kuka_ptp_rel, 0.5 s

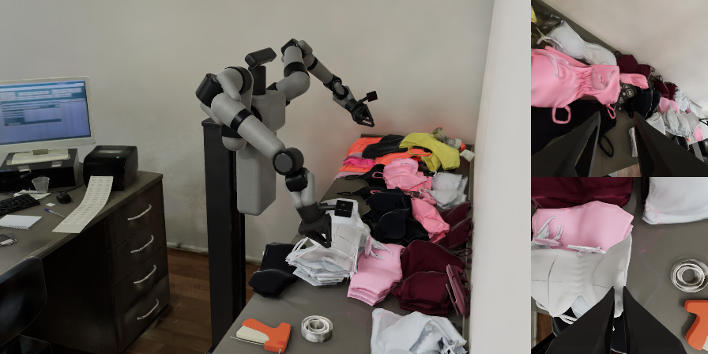R joints -91 78 -104 -84 93 34 -24, 406 -411 191, 38 27 -88, 12 -96 -24, 9. L joints -39 117 -70 -82 111 15 -70, 304 573 273, 80 -40 -44, -1 -75 66, 40. Torso joints 699. Base. Camera 751 -1672 849, -36 87 -34, 92 38 0

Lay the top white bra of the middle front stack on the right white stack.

R: PTP_REL {A1 16.32, A2 -2.65, A3 6.93, A4 8.59, A5 0.72, A6 -4.58, A7 -13.98}
R: GRIP(0.0)
L: GRIP(40.3)
SET_base({forward 0.0, left 0.0, turn_left -0.09})
